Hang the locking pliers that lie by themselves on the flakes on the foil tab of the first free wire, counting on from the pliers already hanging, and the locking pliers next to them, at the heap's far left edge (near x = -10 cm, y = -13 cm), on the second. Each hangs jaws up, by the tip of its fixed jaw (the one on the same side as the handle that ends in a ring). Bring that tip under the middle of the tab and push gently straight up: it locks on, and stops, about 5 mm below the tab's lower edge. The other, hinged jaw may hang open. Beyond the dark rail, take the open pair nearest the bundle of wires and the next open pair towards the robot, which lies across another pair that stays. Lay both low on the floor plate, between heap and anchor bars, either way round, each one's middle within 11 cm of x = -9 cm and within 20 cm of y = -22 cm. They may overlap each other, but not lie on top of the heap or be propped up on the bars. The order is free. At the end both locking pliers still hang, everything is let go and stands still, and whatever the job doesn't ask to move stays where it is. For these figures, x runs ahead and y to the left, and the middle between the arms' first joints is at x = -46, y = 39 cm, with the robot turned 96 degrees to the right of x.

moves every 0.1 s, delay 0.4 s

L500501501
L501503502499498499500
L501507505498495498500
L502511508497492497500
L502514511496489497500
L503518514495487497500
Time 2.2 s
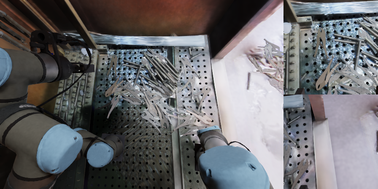C576 R665609281506588547599499489087 L436608306506587548599499490088

L502522516495484496500
L502525517495482496500
L502529518494480495500
L502532519493478496500
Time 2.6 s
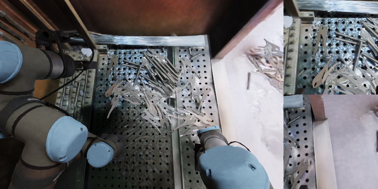C576 R665609281506588547599499489087 L437612310503590544600495503088

L502535519493476495500
L502538519493474496500
L501541519493473496500
L500544518493472497500
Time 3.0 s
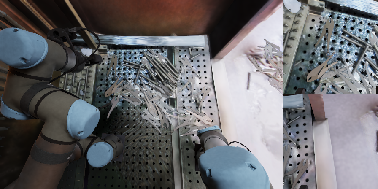C576 R665609281506588547599499489087 L438622316498593538596491527088

L498546517494471497500
L498548515494470498500
L497549514494469499500
L496551512494468500500
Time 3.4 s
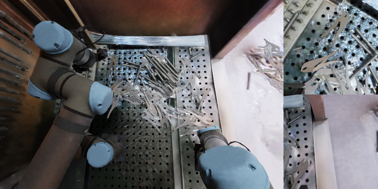C576 R665609281506588547599499489087 L438634322493595529583490554088

L495552510494468501500
L494552507495468502500
L493552505495469503500
L492552503496469503500
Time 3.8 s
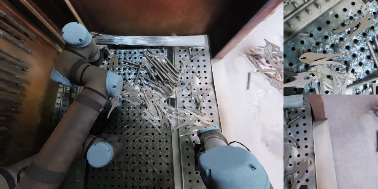C576 R665609281506588547599499489087 L438654328485598516553494585088

L492551501496470504500
L492549499497471505500
L492548497497472506500
L491546495497473506500
